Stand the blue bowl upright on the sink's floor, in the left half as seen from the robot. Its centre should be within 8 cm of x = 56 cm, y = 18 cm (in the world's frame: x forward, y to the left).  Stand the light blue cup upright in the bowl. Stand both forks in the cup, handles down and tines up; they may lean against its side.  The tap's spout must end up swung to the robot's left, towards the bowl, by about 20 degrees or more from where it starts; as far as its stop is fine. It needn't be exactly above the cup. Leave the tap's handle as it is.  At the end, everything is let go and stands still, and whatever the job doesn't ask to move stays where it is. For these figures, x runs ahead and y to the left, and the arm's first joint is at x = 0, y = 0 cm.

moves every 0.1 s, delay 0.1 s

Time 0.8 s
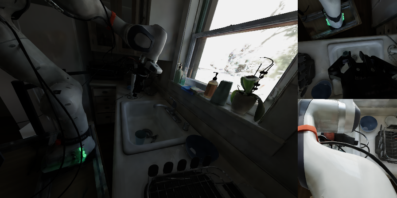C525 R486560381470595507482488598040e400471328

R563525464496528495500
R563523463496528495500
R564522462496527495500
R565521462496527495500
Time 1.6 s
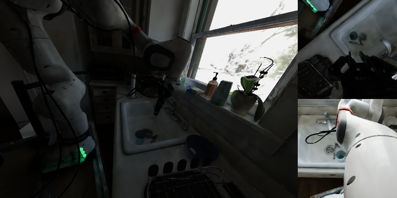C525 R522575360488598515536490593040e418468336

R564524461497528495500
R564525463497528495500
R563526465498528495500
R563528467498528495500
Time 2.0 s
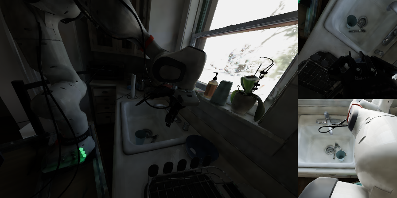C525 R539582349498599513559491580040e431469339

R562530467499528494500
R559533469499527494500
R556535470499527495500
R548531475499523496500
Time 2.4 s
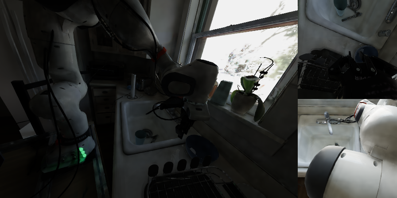C525 R556591339508599510577487562040e444472341

R541527480499519496500
R529517488500513497500
R519508494501508498500
R512501497501505499500
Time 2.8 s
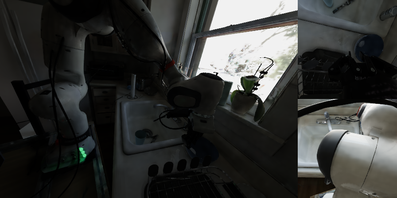C525 R565600334513599507586486549040e455476343

R508497498501503499500
R506497499501503499500
R505498499
R504499499
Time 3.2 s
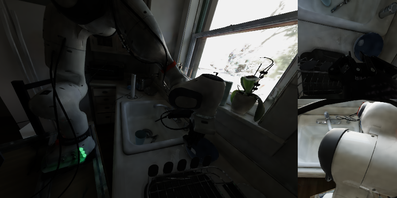C525 R567600334513599507587485546040e456476343

R503500499
hold
hold
hold
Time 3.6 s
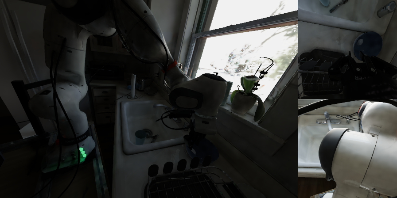C525 R568599333514599507588484545040e457477343

hold
hold
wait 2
R503513503
R507527506
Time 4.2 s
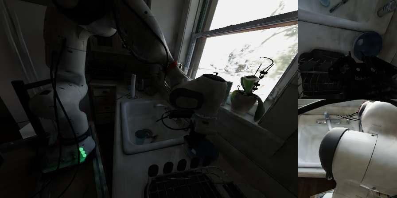C525 R568600333514599507588485545040e457477343

R509538507
R510545506
R510540504
R509532502
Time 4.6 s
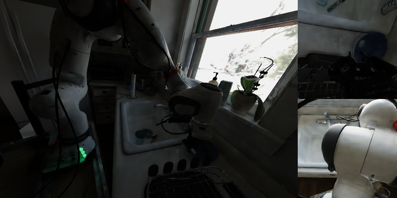C525 R569608335513599507589485543040e462480345

R507520500
R506511500500497499500
R504504500500497499460
R503501500500497499460
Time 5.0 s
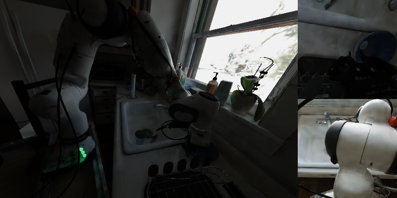C525 R570617335513599506589486543038e468484346

R502500500501497499463
R502501500501497499472
R501501500500497499481
R501500500500497499490
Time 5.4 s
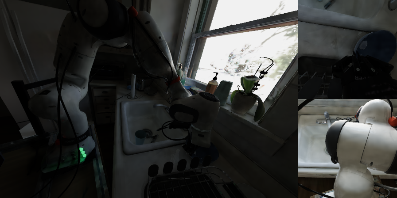C525 R571617335513599507589485543007e468484346

R500486501
R499472500
R498462500
R495454500
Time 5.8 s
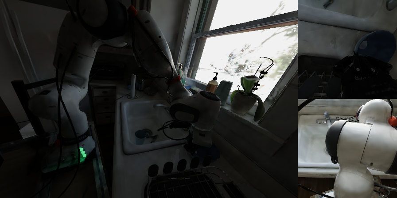C525 R572615335515599507588484544004e468484346

R492462500
R490473500
R489485500
R489493500499500503496
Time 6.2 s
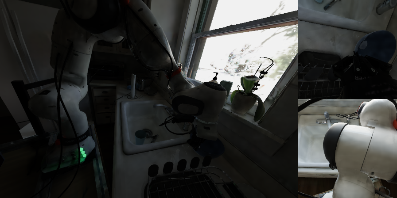C525 R574606335516598508588482545004e464481345

R489495500499500503496
R490495500
R493495501
R494496501
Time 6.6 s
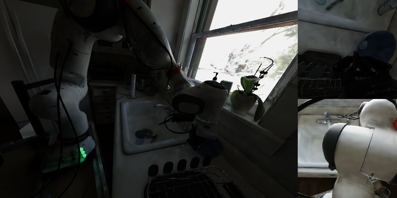C525 R572605335514599508588484545004e463480345

R496498501
R497499500
hold
hold
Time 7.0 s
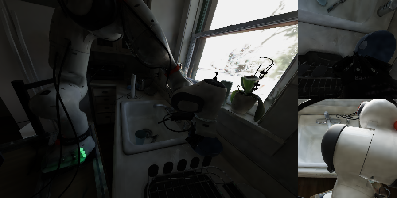C525 R571604336514599508588484545004e461479344

hold
R502501500
R502501500
R502501500
R502501500
R502501500
R502501500
R502501500
R502501500
R502501500
R502501500
R502501500
R502501500
R491495519501497498497
R479490538502494497497
R465488553502491496497
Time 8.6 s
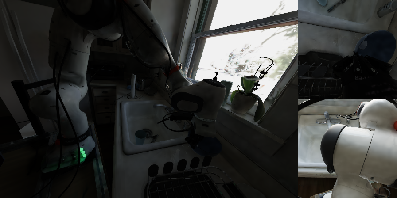C525 R570604337513599508588484546004e460479345

R453487560503489495497
R443493558502489495497
R438499552501490496497
R435508546500490496497
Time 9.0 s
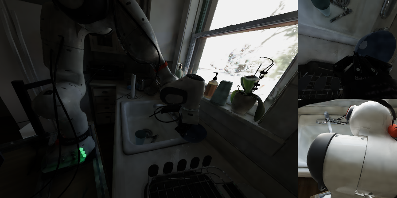C525 R559603355515598512582481555004e452475346

R435514542499490497497
R437521540499491497497
R440524539499491497497
R443527540499492498497
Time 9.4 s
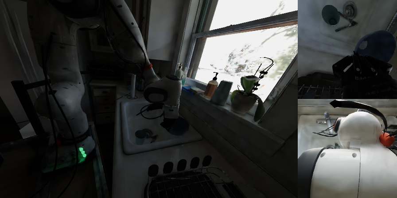C525 R544608368515598513576480562004e444472347

R446529541499493498497
R451531543499493498497
R454533545500494498497
R459535547500494499497
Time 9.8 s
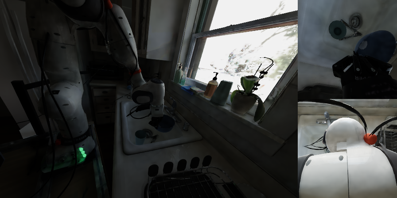C525 R527617380514598512569481570004e442471350

R463538549500494500497
R468538551500494500497
R472538553500494500497
R476538557501495500497
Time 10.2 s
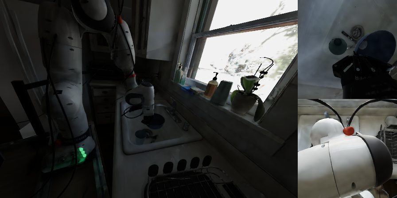C525 R512629398513598513561482577004e447475359

R481537561501495500497
R486536565502495501497
R489536567502495501497
R493537568502494501497
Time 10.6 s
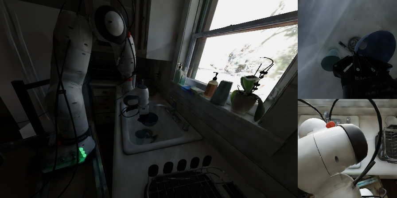C525 R504637413511598514556482581004e452480369

R495537568503494500497
R499539560503494500497
R502541552502493501497
R505542533501495501497
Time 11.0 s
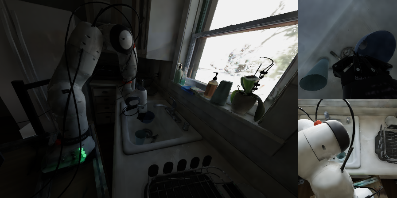C525 R499647434507598517548481586004e457490382

R507541519501496500497
R507536509501497499497
R507530504
R506523503
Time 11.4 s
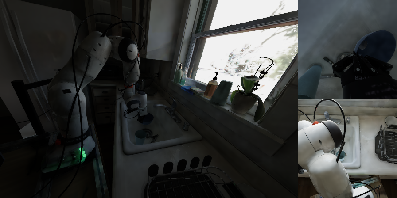C525 R499658440506598517545482587004e462499388

R507517503
R506512503
R506510502
R505507502
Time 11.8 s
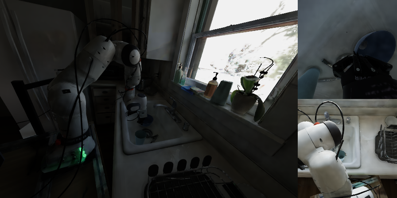C525 R499663440506598517545482587004e465503390

R505505502
R504503502
R504502501
R504502501
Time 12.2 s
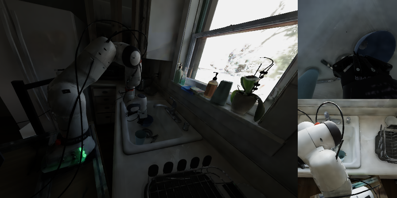C525 R499664440506598517545482587004e466505391

R504502500
R504502500
R503501500
hold
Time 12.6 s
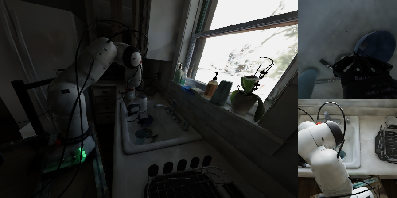C525 R500664440507598518544481588004e467505390

hold
hold
hold
hold
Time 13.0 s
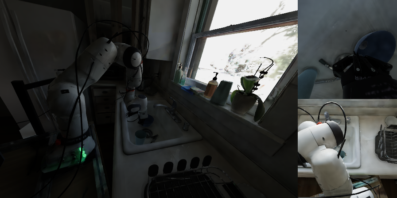C525 R501665441507598519544480588004e467505390

hold
hold
R499500499499500500525
R499499499499500500525
R499499499499500500522
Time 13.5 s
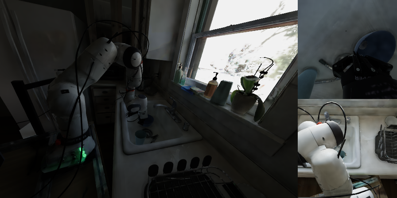C525 R501665441507598519544480588010e467505390

R499498499499500500513
R498486497499500500505
R498473494
R496455484497497500500
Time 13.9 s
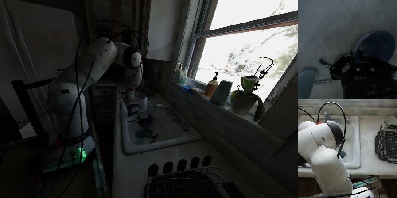C525 R501664441507598519544480588028e466504390

R492439474494494500500
R486434457491491501512
R482433445489490502512
R481440433490489503509
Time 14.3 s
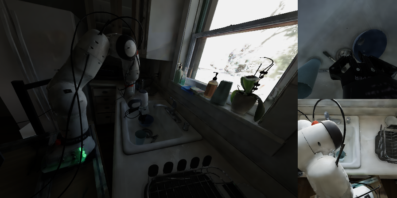C525 R502652436508599515538483591035e459494386

R483447426491489505500
R489455422493489507500
R495459421494488507500
R502464423497487508500
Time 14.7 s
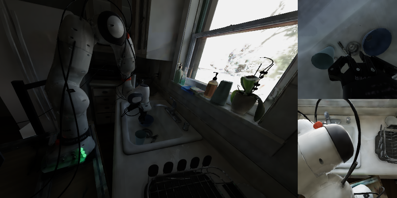C525 R502638418505600507528492596040e449481375

R507467425499487508500
R506473425502486507500
R503479425504485506500
R489488431504487503500
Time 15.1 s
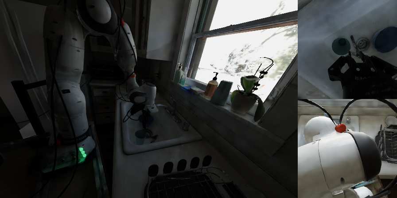C525 R508631396499600505514495599040e447475362

R476495439504489501500
R468499455503492499500
R469500467503494497500
R477498481502497497500
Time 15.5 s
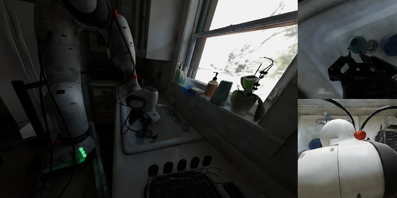C525 R505631377496600506503494600040e445473354

R486495490502499498500
R493494496
R496493498
R497494498
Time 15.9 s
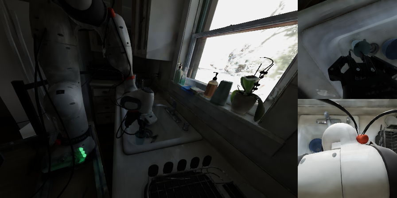C525 R501632374497600506500494600040e443472352

R496494497
R497495498
R498496498
R499498499
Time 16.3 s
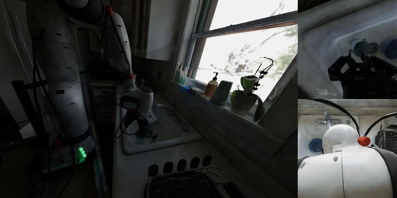C525 R500631374498600507501493600040e442471352

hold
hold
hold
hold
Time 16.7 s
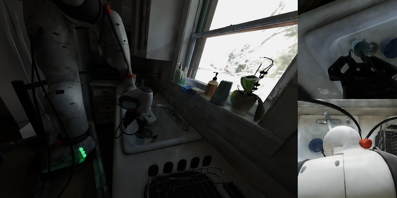C525 R500630373499600508501492600040e440471350

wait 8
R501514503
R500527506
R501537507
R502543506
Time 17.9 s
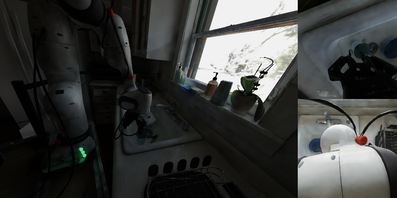C525 R499633375499600509502491600040e443472353

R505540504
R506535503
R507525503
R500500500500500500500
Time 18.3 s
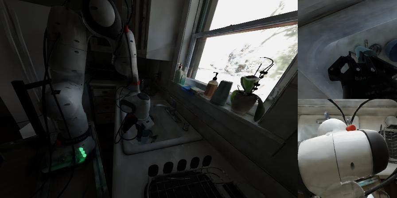C525 R499641375500600508502492600040e453477360

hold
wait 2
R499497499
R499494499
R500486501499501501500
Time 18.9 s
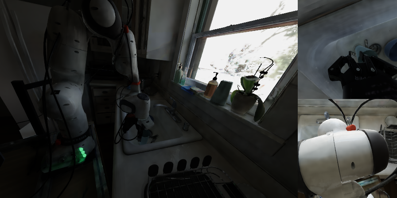C525 R500641375501600509502491600040e453477359

R500478504500502501500
R504474512501503502500
R506473518501504502500
R510475521501505502500
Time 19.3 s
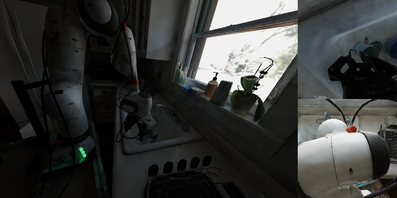C525 R502639375502600507503493600040e451476359

R513478523501505503500
R509484518501504503500
R504489512501502503500
R499493506500501503500
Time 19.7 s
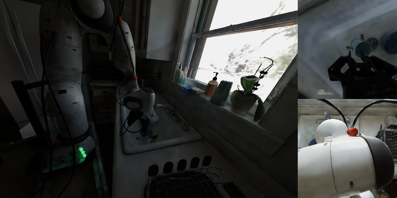C525 R506633380502600507507492599040e447474358

R497495503500501503500
R496495503
R496495504
R497494504
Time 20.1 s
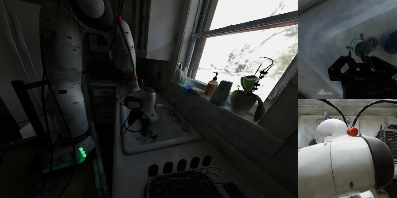C525 R507633381501600507508493599040e447474358

R498495503
R499496502
hold
hold
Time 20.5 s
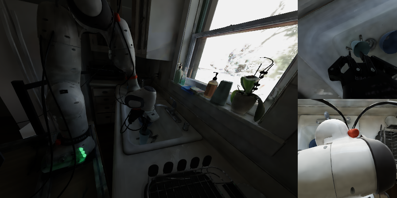C525 R506632382500600508508492599040e445474357

hold
hold
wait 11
R500513501
R499524503
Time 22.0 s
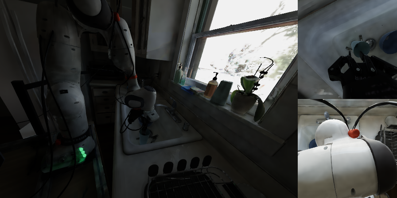C525 R506632382499600508508492599040e446474357

R500534504
R504540502
R508538501
R511534500
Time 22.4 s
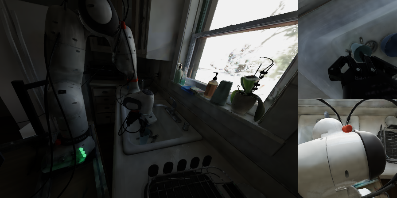C525 R503639383499600508508492599040e451477361

R512525501
R511518501
R510512501501500498460
R509508501501500498460
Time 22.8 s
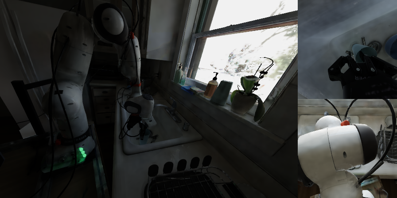C525 R504646383498600507508493599038e458481365

R509506501501500498463
R508505501501500498473
R508504500501500498481
R508503500500500498490
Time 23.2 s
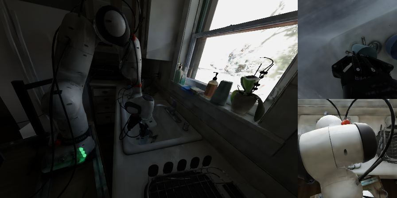C525 R504646383498600507508493599009e459482365

R507489499
R507474499
R506463500
R501455503
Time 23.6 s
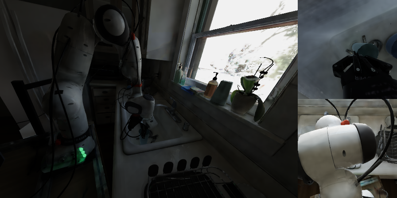C525 R506645382500600506508494600003e457481365

R494463504
R490474503
R488485501
R490492499
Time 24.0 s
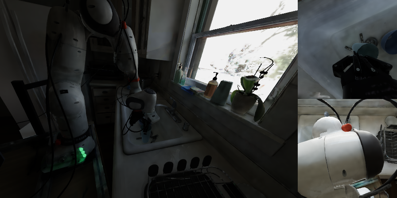C525 R508636383501600507507493600003e450477362

R492495499
R493496500
R495495501
R497495501
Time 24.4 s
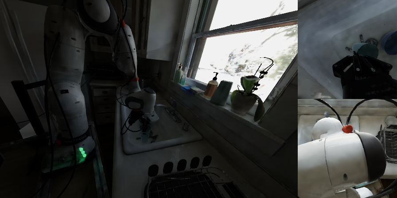C525 R507635383500600507508493599003e448476361

R498496501
R499498500
hold
hold
